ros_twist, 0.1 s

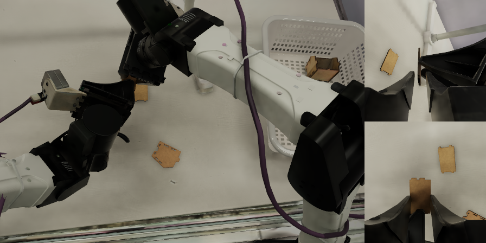R 362 49 119, 40 31 -86, -14 -91 -39, 30. L 334 65 117, 95 -6 -29, 24 -44 87, 17. Camera 21 5 719, 37 -9 -93, -2 -100 9

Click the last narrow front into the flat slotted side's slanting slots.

right_twist: {linear: {x: 0.000, y: 0.000, z: 0.000}, angular: {x: 0.00, y: 0.00, z: 0.00}}
right_gripper: {position: 0.019}
left_twist: {linear: {x: 0.000, y: 0.000, z: 0.000}, angular: {x: -0.02, y: -0.02, z: 0.00}}
left_gripper: {position: 0.013}
